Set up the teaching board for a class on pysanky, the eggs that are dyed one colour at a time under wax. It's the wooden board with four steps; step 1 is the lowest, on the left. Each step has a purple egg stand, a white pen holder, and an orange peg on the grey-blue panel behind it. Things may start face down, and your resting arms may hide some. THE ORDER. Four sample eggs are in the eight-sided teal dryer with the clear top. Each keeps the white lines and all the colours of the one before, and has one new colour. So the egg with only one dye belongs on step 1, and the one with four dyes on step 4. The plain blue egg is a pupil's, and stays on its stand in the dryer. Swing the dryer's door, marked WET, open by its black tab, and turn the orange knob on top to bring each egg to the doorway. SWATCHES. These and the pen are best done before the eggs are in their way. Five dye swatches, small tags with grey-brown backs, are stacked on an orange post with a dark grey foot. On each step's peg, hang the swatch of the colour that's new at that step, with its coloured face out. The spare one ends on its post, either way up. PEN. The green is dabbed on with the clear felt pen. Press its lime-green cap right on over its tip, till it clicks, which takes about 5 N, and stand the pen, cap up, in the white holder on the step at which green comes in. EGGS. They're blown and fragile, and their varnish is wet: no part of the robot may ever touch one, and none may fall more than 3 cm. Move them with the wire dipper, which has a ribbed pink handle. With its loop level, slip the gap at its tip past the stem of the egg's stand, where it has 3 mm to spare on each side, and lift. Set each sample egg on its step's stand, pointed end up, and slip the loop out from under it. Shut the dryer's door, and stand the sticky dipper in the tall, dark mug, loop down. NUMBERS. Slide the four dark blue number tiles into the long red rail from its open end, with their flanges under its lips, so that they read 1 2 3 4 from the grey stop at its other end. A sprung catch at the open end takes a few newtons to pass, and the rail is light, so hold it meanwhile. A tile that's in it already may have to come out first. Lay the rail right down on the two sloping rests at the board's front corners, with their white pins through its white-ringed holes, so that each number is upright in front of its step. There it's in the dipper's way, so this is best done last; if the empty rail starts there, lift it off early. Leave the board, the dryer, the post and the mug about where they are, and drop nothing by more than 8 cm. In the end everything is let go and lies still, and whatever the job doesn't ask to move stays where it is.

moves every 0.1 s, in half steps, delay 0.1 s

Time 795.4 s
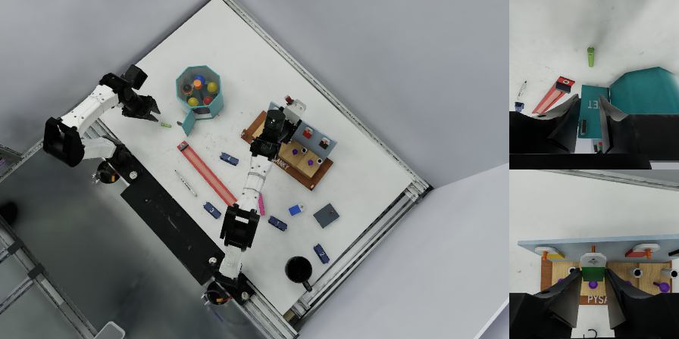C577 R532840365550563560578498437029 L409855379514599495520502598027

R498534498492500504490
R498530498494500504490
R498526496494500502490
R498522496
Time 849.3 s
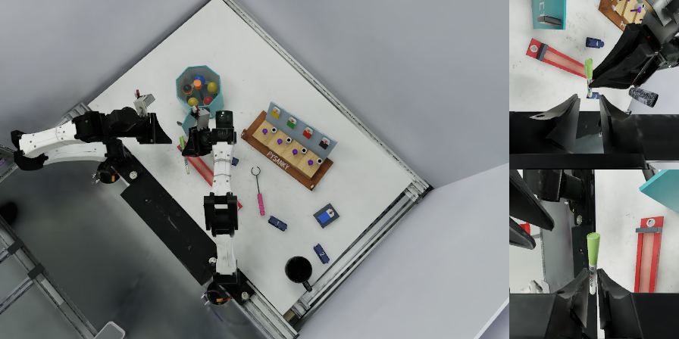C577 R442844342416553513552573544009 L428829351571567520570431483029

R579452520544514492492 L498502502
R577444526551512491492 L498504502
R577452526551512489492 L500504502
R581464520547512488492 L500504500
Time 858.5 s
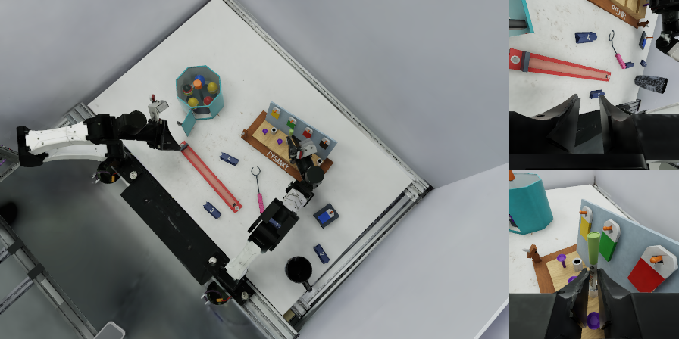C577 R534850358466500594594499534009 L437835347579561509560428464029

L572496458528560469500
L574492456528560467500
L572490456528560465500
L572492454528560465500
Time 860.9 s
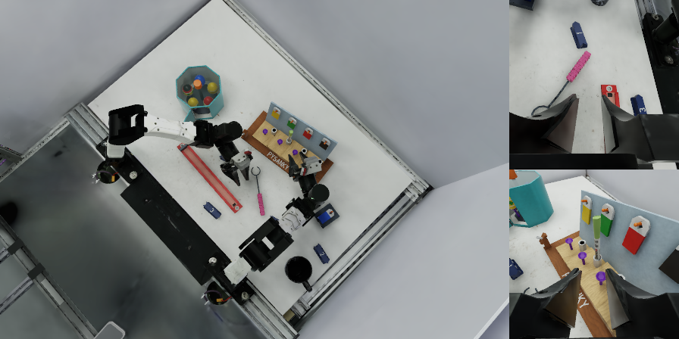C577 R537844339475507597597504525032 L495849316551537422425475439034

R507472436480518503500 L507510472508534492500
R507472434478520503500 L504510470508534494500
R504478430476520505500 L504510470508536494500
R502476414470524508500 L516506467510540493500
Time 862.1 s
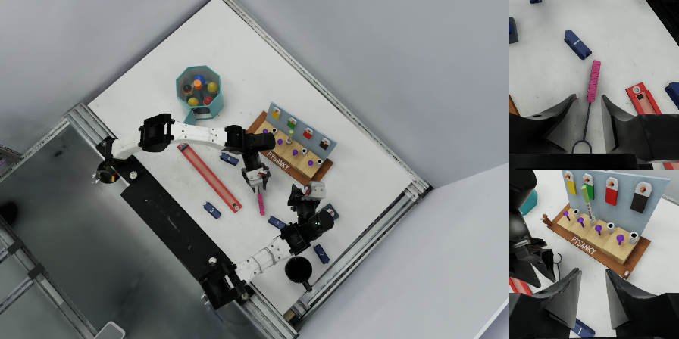C577 R539830308501535594599515493032 L508855308527546416405497469034

R499464442482514499500 L487510477498522502500
R497466450484510499500 L483510477498520504500
R494470458486508499500 L479506477496516506500
R498470462488508497500 L483502479496514504500
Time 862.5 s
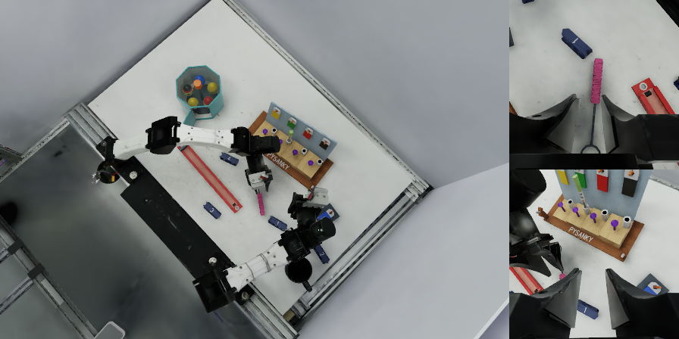C577 R540827301507543590597516485032 L510859307522549415403500475034

R498468466492506496500 L483502479494514506500
R498466470492506494500 L485500481494512504500
R499466476494504492500 L485498481494512504500
R499466478496504492500 L481500481494510506500
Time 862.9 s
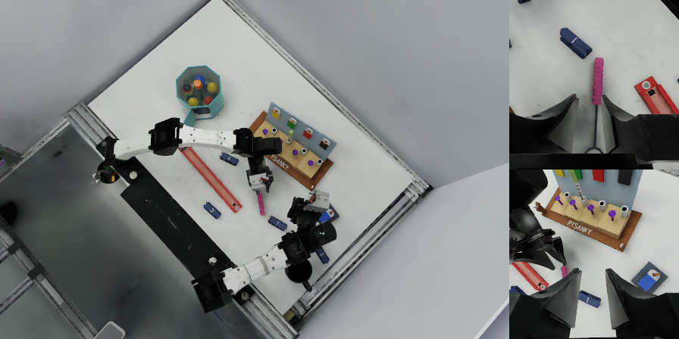C577 R540826297509548587596518480032 L510860307520549415402501478034

R499466476496504492500 L481502481494510506500
R501466476496504492500 L483502481494508506500
R501464482496502492500 L483500483492508506500
R501466488499500490500 L483496483492508506500
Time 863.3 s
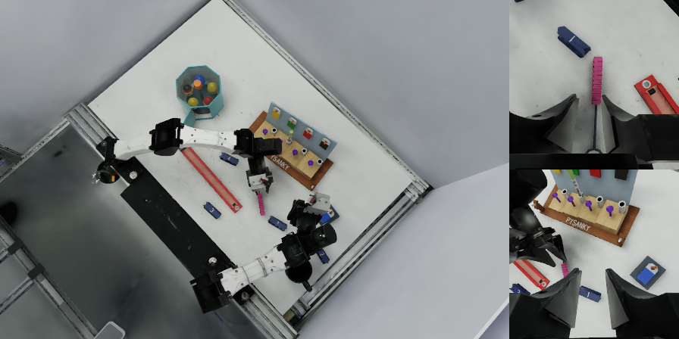C577 R540825294511550586596518478032 L510861307519550415402501479034

R498470492500500492500 L485496483492508506500
R498474492500500492500 L485496483492508506500
R500474492500500492500 L485496483492506506500
R500474492501500490500 L485494485494506506500
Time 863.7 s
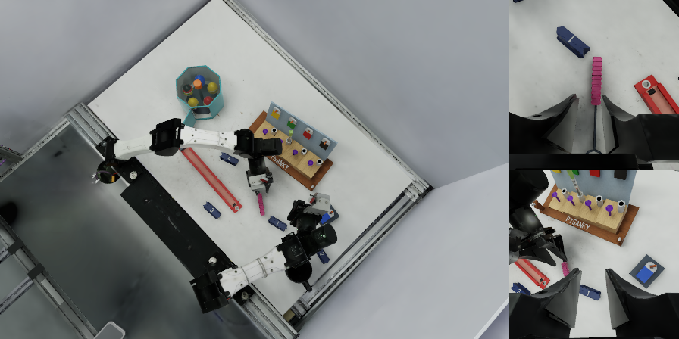C577 R539824294511551586596518477032 L510862306518549415402501480034

R500474494501500490500 L489492487496504504500
R500480496500498492500 L492492494
R500492498 L496496498
hold
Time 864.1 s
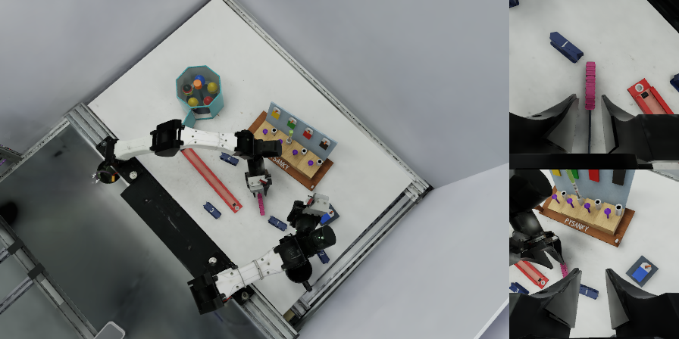C577 R540821293513550586597513478032 L508861304515547413402498482034

R500508500
R500506502
R500506502
R500506502
R502506502
R502506502
R502506502
R500504502
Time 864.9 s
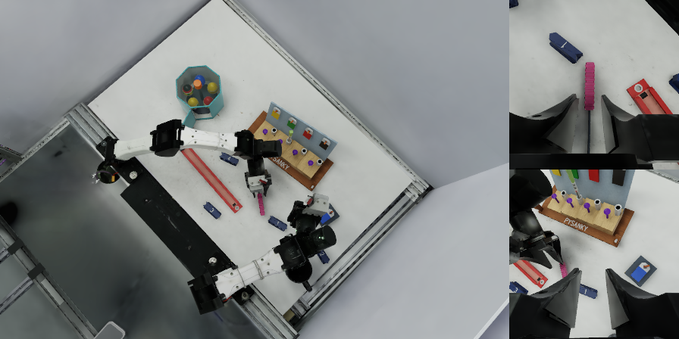C577 R540821293513550586597513478032 L508861304515547413402498482034

hold
hold
hold
L502496502
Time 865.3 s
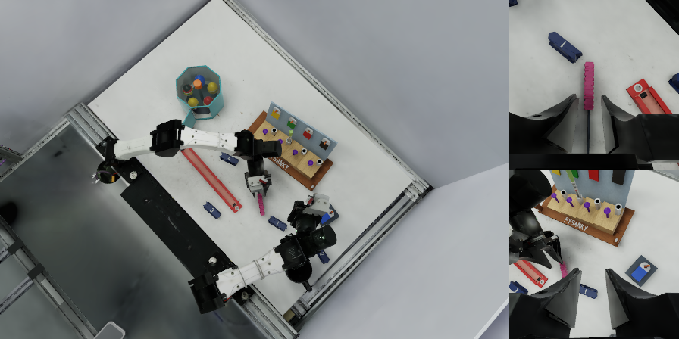C577 R540821293513550586597513478032 L508861304514547413402497482034

L504496500
L502496500
L502496500
L502500502
L502504500
L502514500
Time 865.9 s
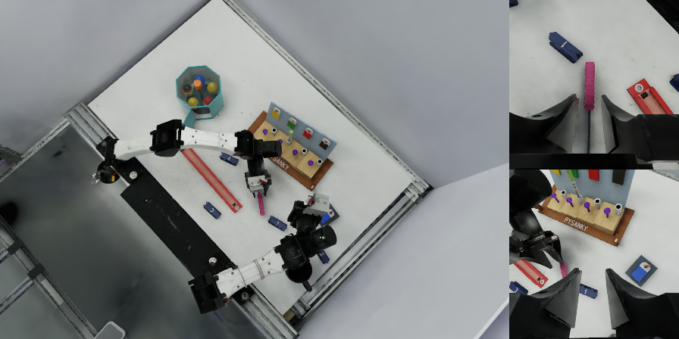C577 R540821293513550586597513478032 L508861304515547413402498482034

L500524500498500500500
L500532500
L500536500
L502534496
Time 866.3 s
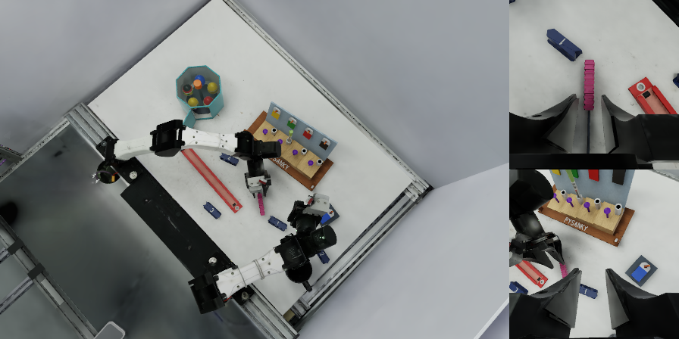C577 R540821293513550586597513478032 L508864304515547413402499482034

L502528498
L502530498
L500532498498502504500
L498538498
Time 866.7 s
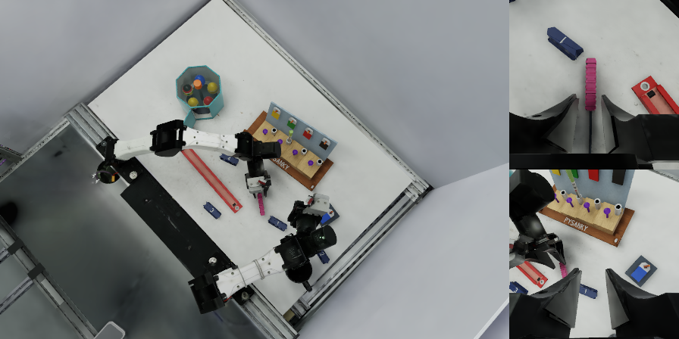C577 R540821293513550586597513478032 L508865304516547413402501482034

L496540498498502506500
L496540498498502506500
L496538496
L496534496
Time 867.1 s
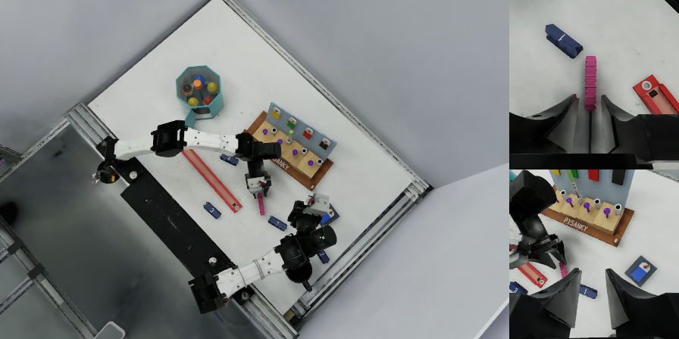C577 R540821293513550586597513478032 L508867304516547413402500482034

L496534496
L494534498498502506500
L494534498498502506500
L494532498498502506500
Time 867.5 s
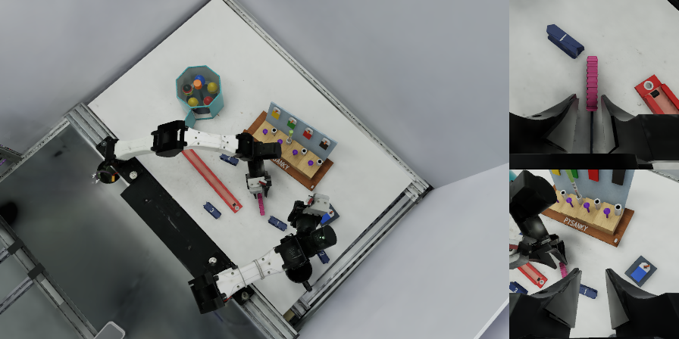C577 R540821293513550586597513478032 L509867304516546413402501483034

L494530498498502506500
L494526498498502506500
L496514498
hold
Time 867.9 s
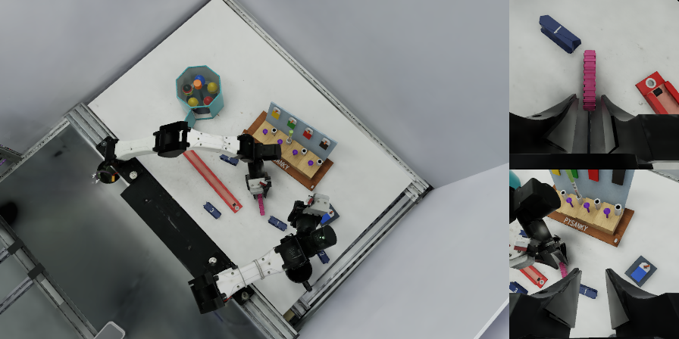C577 R540821293513550586597513478032 L508872304514547413402498483034

L500490498
L502488498
L502490498
L502490500
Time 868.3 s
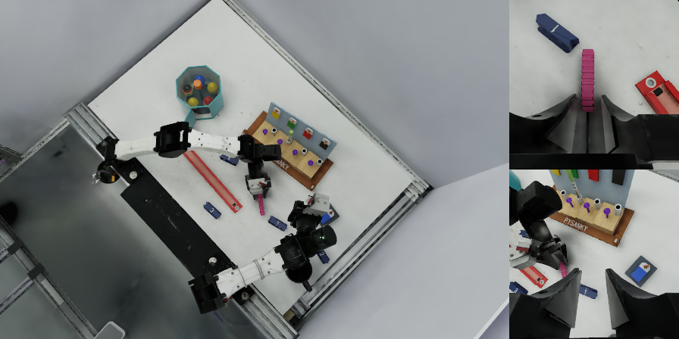C577 R540821293513550586597513478032 L508872304514546412401498483034

L502492500
L502492500
L500494500
L500494500
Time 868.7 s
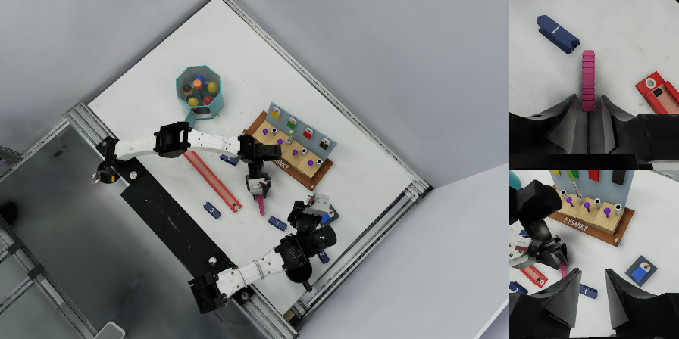C577 R540821293513550586597513478032 L508872304514546412401498484034

L500496502
L500496500
L502496500
L502496500
L502496500
L502496502
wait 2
L500498500500500498466
L500498500500500498466
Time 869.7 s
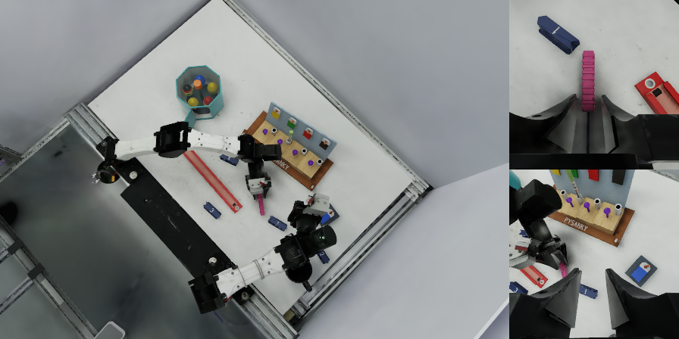C577 R540821293513550586597513478032 L508872304513546412401497484028

L500498500500500498478
L500498500500500498484
L500498500500500498484
L500498500500500498484
L500494500
L500490500
R494502502502498500500 L498476500
R488504501504496500500 L498462502
R470508504508490498500 L488442507496496498490
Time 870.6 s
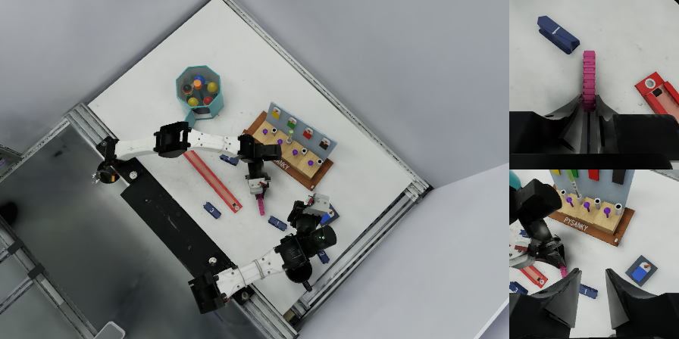C577 R540822293512550586597514478032 L508872304514546412401498484017

R458504506510486497500 L479424513494494498490
R439504511516478493500 L463410520488490497490
R431504512518474491500 L463402528484486493490
R437504515516474491500 L470420529484486495490
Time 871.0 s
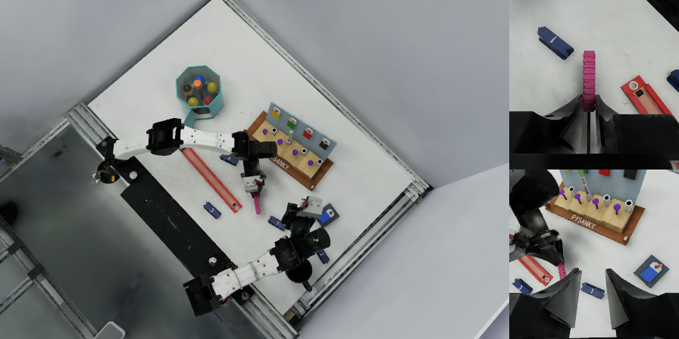C577 R533825292508547588597516482032 L503863305515544412402498482017

R435504519519470489500 L470428533480484493490
R431504518521468487500 L466436532478482493490
R423512518521466487500 L450442533476482497490
R415510520523464485506 L454432538476480493490
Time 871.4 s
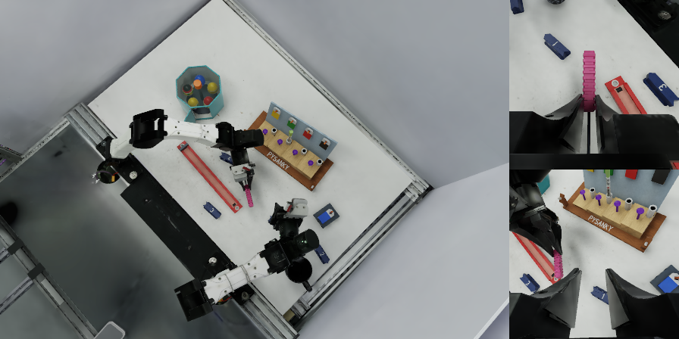C577 R523828294499540591599515495032 L495854310523538410403498474017

R413508520525462485506 L460422538477480487490
R419506518525464485500 L464430534479482489490
R419508520525464487500 L470438531480486491490
R419508522525466485500 L477448527480486493490
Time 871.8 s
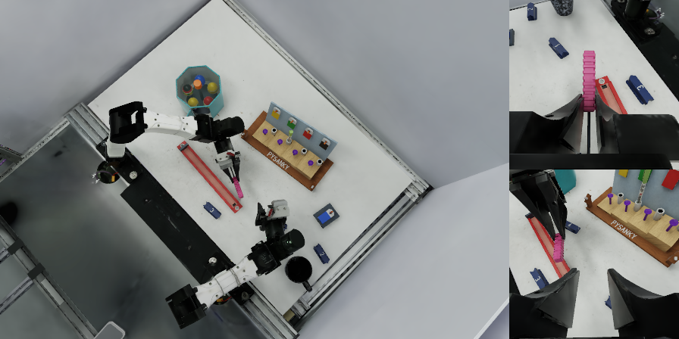C577 R510831295485532594599511512038 L486845316534528410407498464017

R427506520523470489500 L479464521484490495490
R433504523520474491500 L483472515486492497490
R445500525518478493500 L493474512490494497490
R451502525514480495500 L495480510492494498490
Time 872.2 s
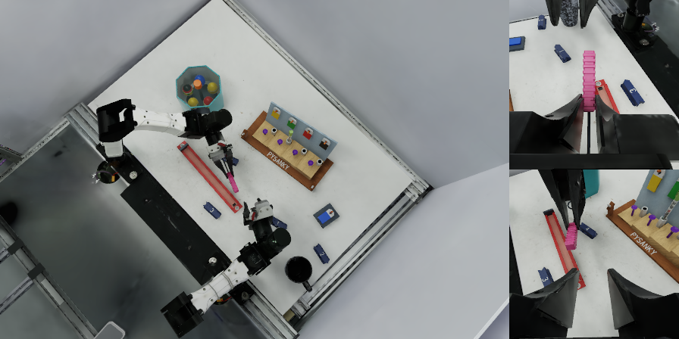C577 R498834298473524593596504527038 L482840319539521410408498460017

R459500526512484497500 L498488508496496500490
R471496525510490497500 L502494508
R477498523510494497500 L504496506
R485498519508498496500 L506498506
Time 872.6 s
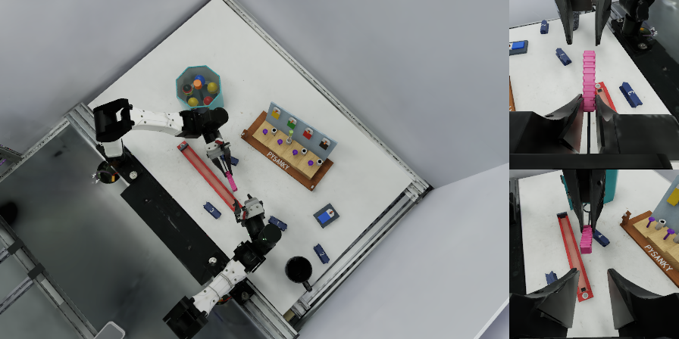C577 R490835301463519591593502537038 L481838320540518410409499459017

R497498516504502496500 L506498506
R501498518 L506498506
R503500520 L506498506
R501504522500504498500 L506498504
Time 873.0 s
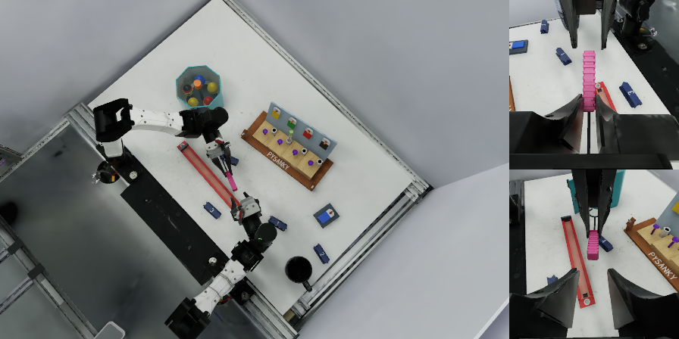C577 R487835303461516591592500539038 L481838320540518410409498459017

R503508518 L504498502
R507510516498506500500 L504498500
R507508516498506500500 L504500500
R507506514498506498500 L504500500
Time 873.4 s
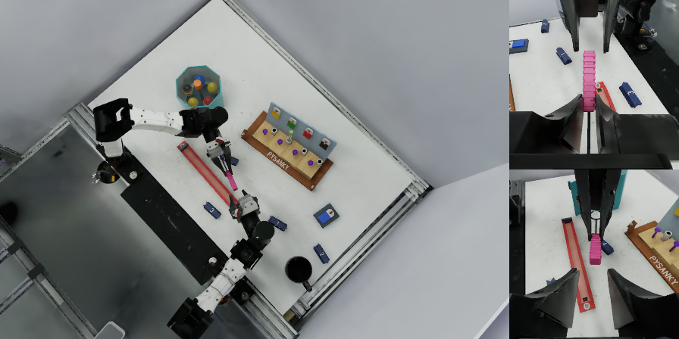C577 R486835304460515590592499540038 L481838320540518410409497459017

R507508512496506500500
R510508509496508500500
R510508509496506500500
R510508507496506500500
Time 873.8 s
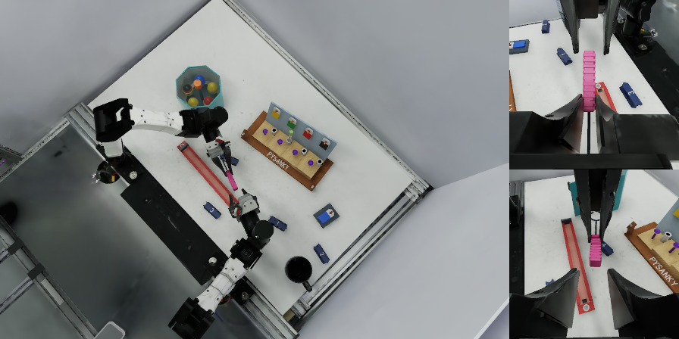C577 R486835305461515591592499540038 L481838320540518410409498459017

R510508507498506500500
R508506506
R506502504
R502502502
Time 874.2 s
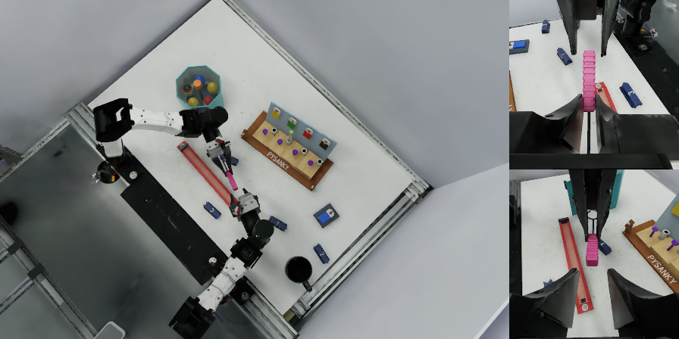C577 R487835306462516591592499538038 L481838320540518410409498459017

hold
hold
hold
hold
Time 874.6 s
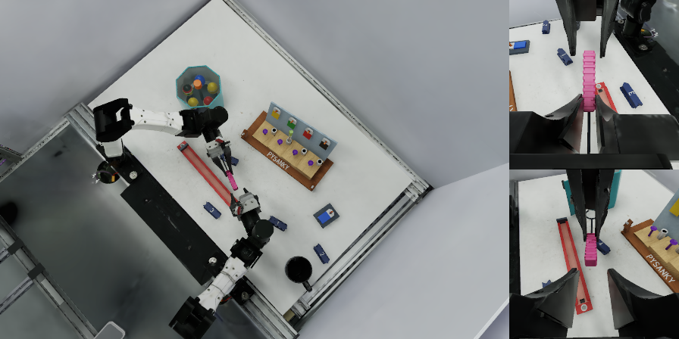C577 R487836306463516592593499537038 L481837320540518410409498459017

hold
R498500502
hold
R496500506
R495500510
R495502514
R495502518
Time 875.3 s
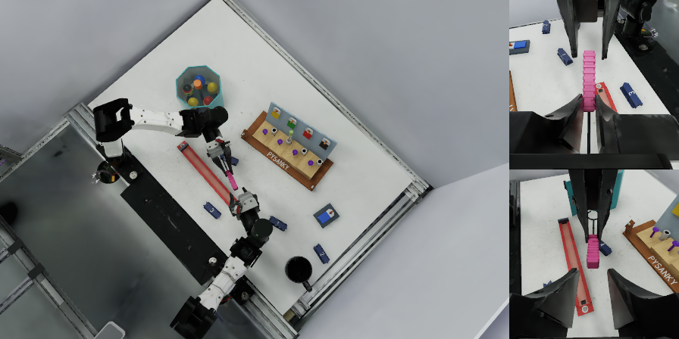C577 R486836307462516591592499538038 L482837320541518410409498458017

R495502522
R495500526
R495498528
R497498526
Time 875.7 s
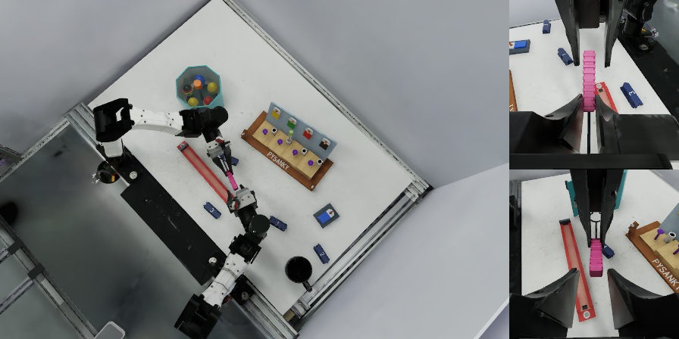C577 R484837310461517591592500539038 L482837320541518410409498458017

R501494522
R503492520504504496500
R503492520
R503490518
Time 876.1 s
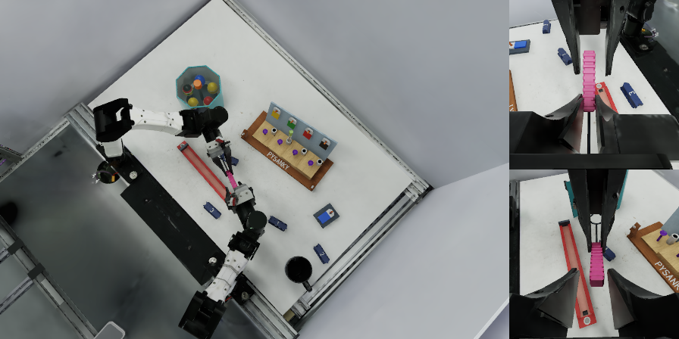C577 R483838312462518591592501539038 L482837320541518410409498458017

R501488518
R503486518
R503484516
R505484516
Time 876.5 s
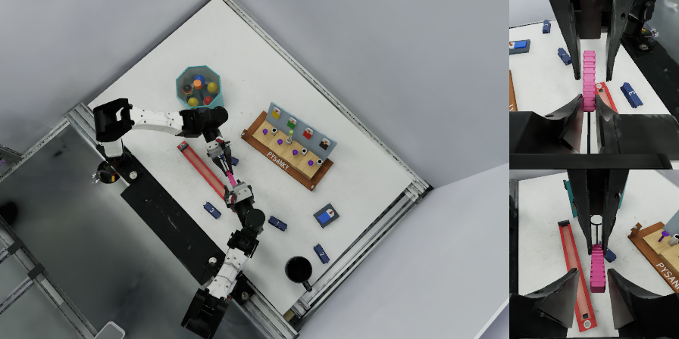C577 R482839314462518590592501539038 L482838320541518410409498458017

R507482512504502496500
R505482510504502496500
R507480510506502496500
R505480510506502496500
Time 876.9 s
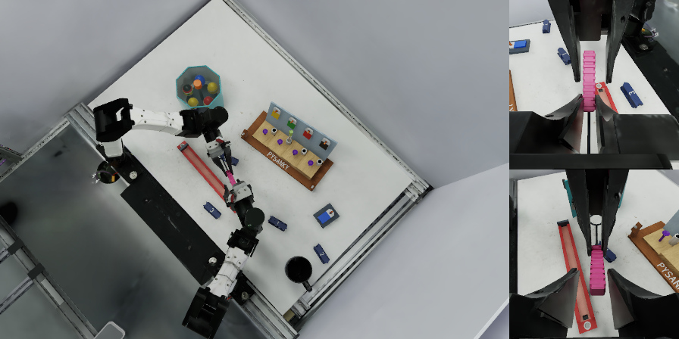C577 R482840314462519591592501538038 L482838320541518410409498458017

R506480508506500496500
R506480508
R504484506
R502492502
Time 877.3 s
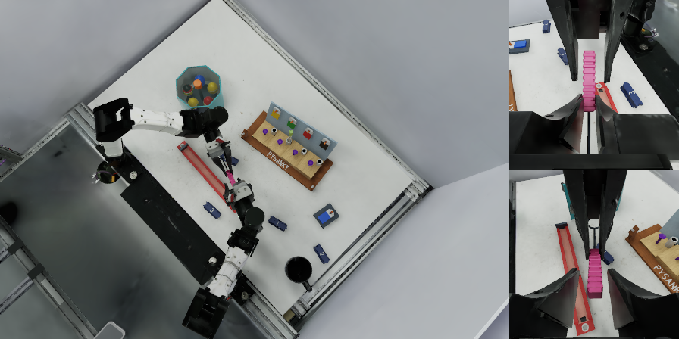C577 R482838315463517591592499538038 L482838320541518410409498458017

hold
hold
hold
R500502500500500500462
R500502500500500500462
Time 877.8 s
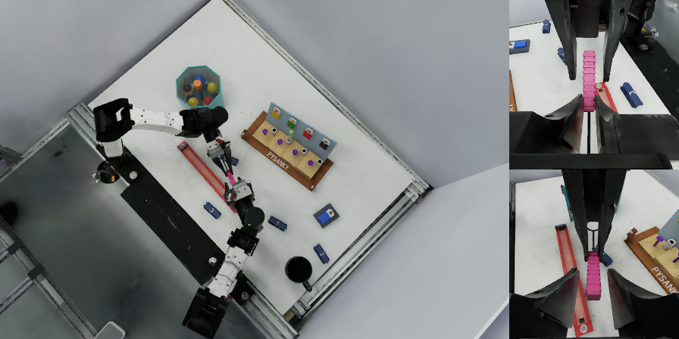C577 R482837316463517591592498538031 L482838320541518410409498458017

R500502500500500500476
R500502498498500500484
R500502498498500500484
R500502498500500500484
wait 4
L500500500500500500520
L500500500500500500520
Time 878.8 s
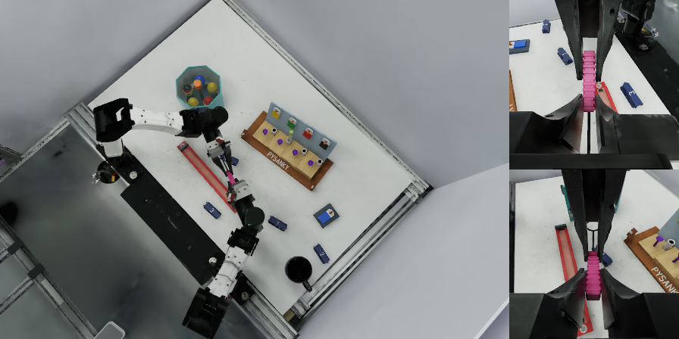C577 R483837316463517591592498538017 L482838320541518410409498458017

L500500500500500500519
hold
hold
hold
